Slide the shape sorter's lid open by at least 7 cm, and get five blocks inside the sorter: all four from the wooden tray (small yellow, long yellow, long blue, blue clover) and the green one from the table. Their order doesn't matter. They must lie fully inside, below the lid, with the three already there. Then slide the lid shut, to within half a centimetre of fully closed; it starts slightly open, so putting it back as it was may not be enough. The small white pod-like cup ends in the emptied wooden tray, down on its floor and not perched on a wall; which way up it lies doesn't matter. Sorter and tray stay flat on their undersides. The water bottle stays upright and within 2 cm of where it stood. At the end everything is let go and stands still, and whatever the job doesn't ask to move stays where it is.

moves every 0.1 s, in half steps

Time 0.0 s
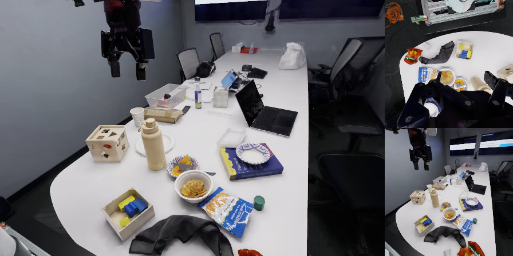C532 R459534358492597479417505555088e397460275

R481514520502496499460
R463528538502494499460
R462528541502494499460
R449536551504494500460
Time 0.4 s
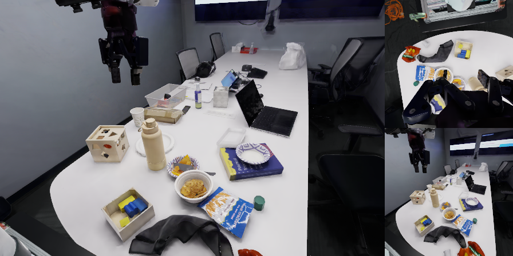C532 R456537362494597478415506552063e397459276

R445538557504494500460
R437544563506494499460
R447536552504496500460
R445538553504496500460
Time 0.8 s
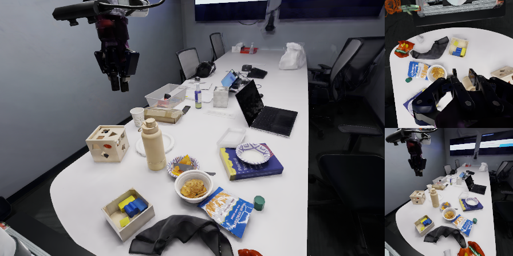C532 R448543370495598480412506548027e397459278

R445538555504496500469
R439542563506496499478
R447534552504498500487
R445536553504496500500
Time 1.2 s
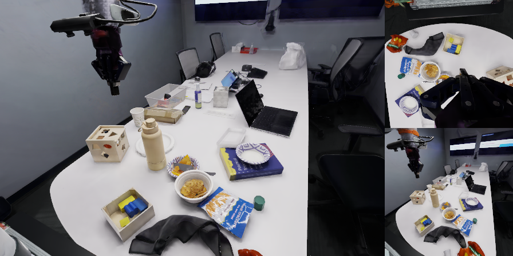C532 R441548378497598481411506544000e398459281

R445538555505496502500
R439542563507494501500
R447536552
R445538553504496500500
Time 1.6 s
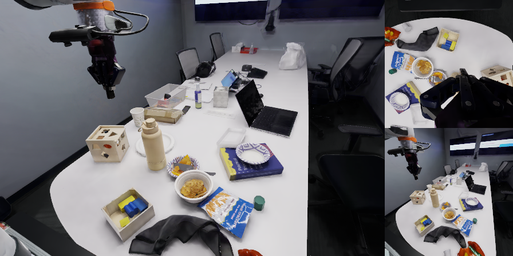C532 R433554385498599484409505540000e399459285

R443538556505496502500
R436542562505496502500
R446536550
R445536553503496501500
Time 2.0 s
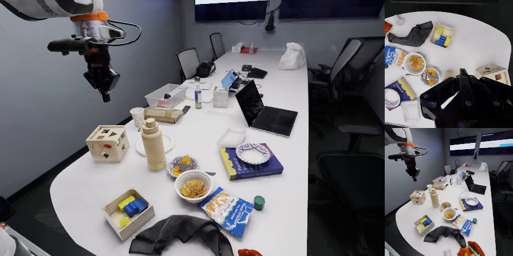C532 R426560392499599486407504537000e400459290

R444536558504496503500
R437538568505494502500
R448530558
R445532562504496503500
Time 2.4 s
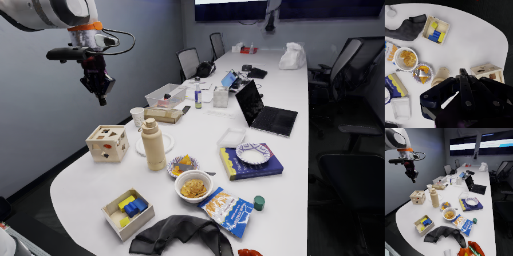C532 R418565400500599488405504532000e401459296

R444534564504496503500
R439538571505496502500
R449532560
R447534561503496501500
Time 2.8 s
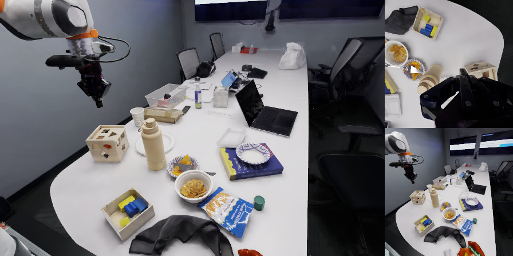C532 R410571407499599490404502529000e402460302

R446536564503494501500
R443538570504494498500
R453532560
R454534562503494496500
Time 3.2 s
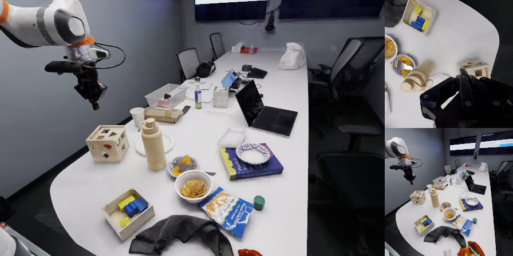C532 R402576415499600491403501525000e403462310

R454536566504494498500
R448540572504492498500
R456534561503494496500
R453536565503494496500
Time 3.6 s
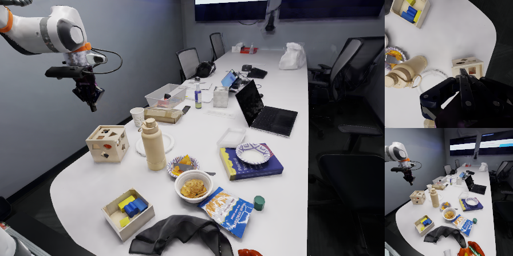C532 R395582422499600493402500521000e404465318

R451538568504494498500
R444542573505492497500
R456536561504494498500
R454540562504494498500
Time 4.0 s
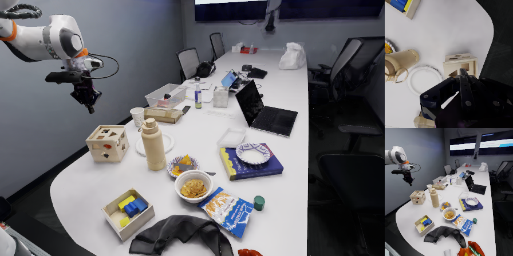C532 R387587430499600495401500517000e404469326

R453544565504494498500
R448550572505494497500
R456542561503496496500
R456550561504496498500
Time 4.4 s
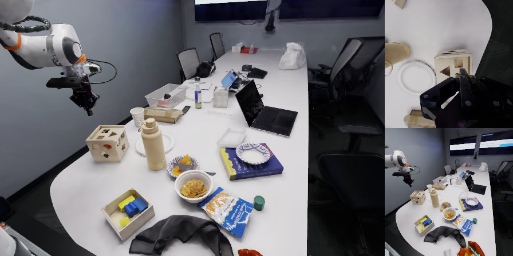C532 R380594437499600496401500513000e403474334

R456554561504496498500
R454560566505494497500
R462550556504496498500
R465558552504496498500
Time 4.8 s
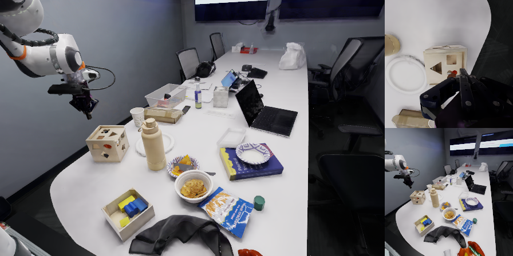C532 R374602443499600498400499509000e402481342

R472560549
R477560544503498496500
R480556541
R484548536
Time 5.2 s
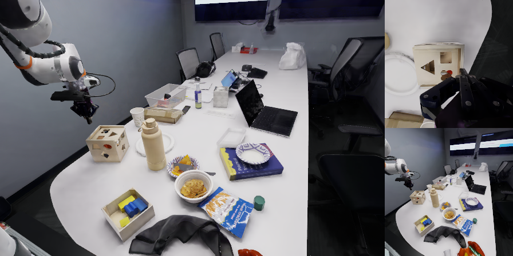C532 R370610447498600498400498507000e401486348

R492530530
R497524526505500496500
R501520521505500496500
R502520519505500496500
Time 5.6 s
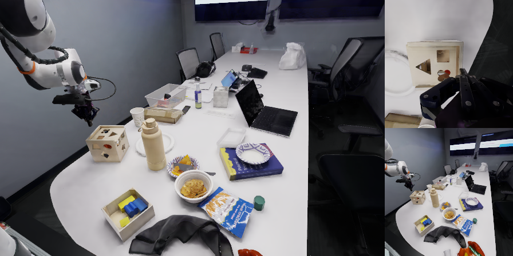C532 R368614449498600498400498506000e400490350

R502522517502502495500
R502522517502502495500
R502522517502502495500
R501520515504502494500
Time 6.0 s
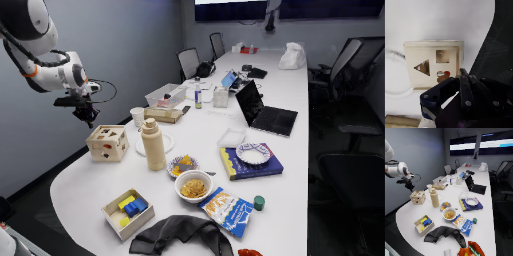C532 R368617449498600498400498506000e400491352

R502514514505502496500
R502508514
R504504513
R505502511
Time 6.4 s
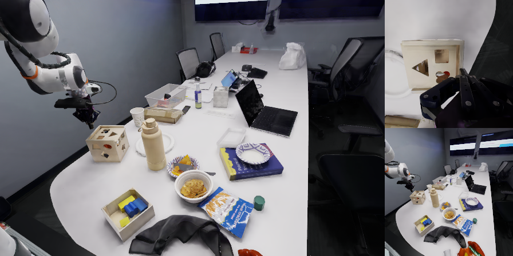C532 R368618450498600499400498506000e400492352

R505502511
R505502511
R504502509
R501502506
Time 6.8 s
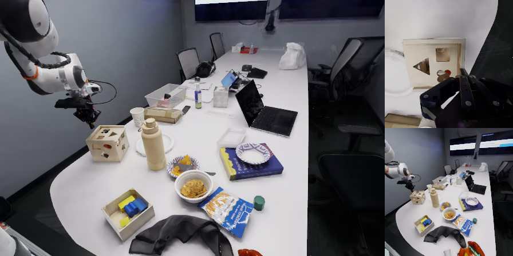C532 R369619451499600500400499507000e400492352

R500502504
hold
hold
hold
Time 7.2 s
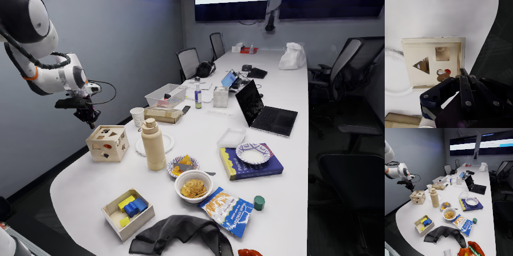C532 R369619451500600500400500507000e399493353

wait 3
R508510498
R516522497
R522530496500498500500
R527536496
R522532494
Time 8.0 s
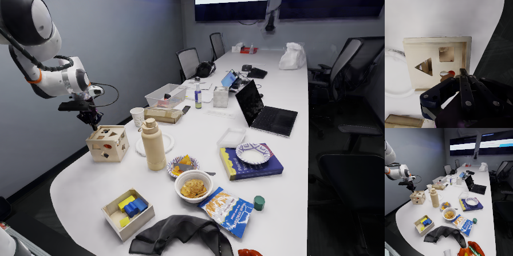C532 R371623451501600500400501508000e400495354

R517526494
R514520493
R513516494
R513516494
